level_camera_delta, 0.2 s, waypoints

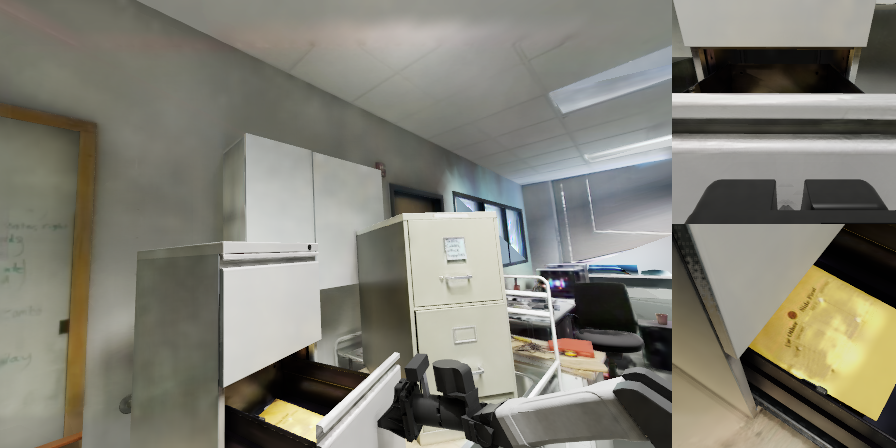R 89 394 661, -84 13 53, 54 0 84, 0. Camera 637, 1 -11 99, 100 5 0

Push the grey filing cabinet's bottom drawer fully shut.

R468504519498501501500
